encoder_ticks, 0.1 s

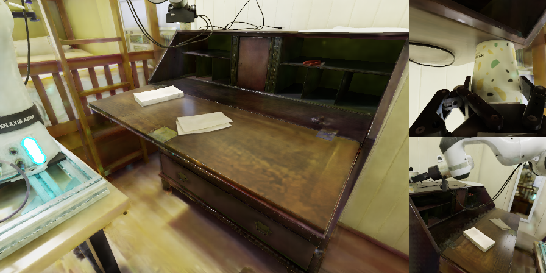R joints 11 38 4 -75 76 164 -86, 880 218 312, 75 49 -44, -55 83 0, 76. Camera -55 -653 285, 68 54 -49, 62 -79 -2
2177,2476,2094,1190,2915,3916,1069,76

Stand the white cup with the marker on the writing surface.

2183,2483,2089,1199,2913,3920,1076,37
